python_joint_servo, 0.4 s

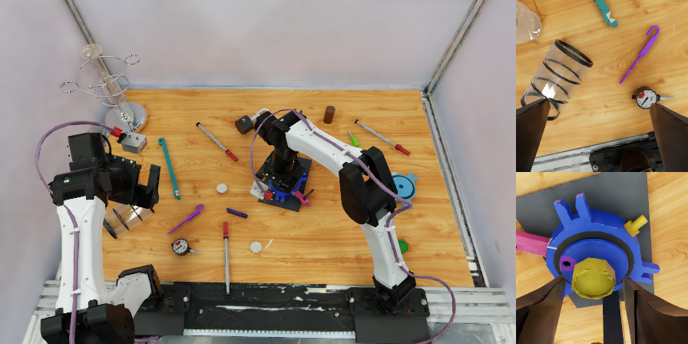R joints 39 125 106 -72 -7 -112, 342 -45 65, -12 8 -99, 51 86 1, 56. L joints 14 57 62 -63 16 25, 218 325 204, 55 -15 -82, -26 -97 1, 93. Camera -163 7 962, 50 3 -86, 2 -100 -2
right.servo_j([0.675, 2.189, 1.851, -1.264, -0.126, -1.948])
right.gripper.move(0.056)
left.servo_j([0.251, 0.996, 1.082, -1.105, 0.283, 0.440])
left.gripper.move(0.093)

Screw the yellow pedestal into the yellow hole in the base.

right.servo_j([0.674, 2.187, 1.839, -1.254, -0.125, -1.948])
right.gripper.move(0.000)
